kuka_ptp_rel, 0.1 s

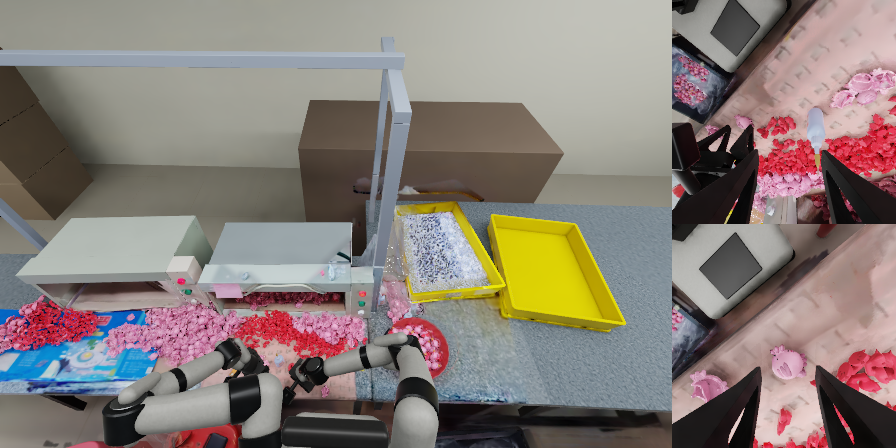R joints -54 3 -100 -97 -23 41 -60, 257 125 29, -1 2 -100, 57 82 1, 43. L joints -25 105 -51 -140 -127 -37 16, 256 271 137, 11 -27 -96, 70 71 -11, 50. Camera -105 -12 1255, 69 4 -72, 4 -100 -1

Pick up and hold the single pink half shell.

R: PTP_REL {A1 0.06, A2 7.40, A3 4.27, A4 -4.97, A5 3.33, A6 -4.67, A7 1.86}
R: GRIP(44.5)
L: GRIP(51.0)
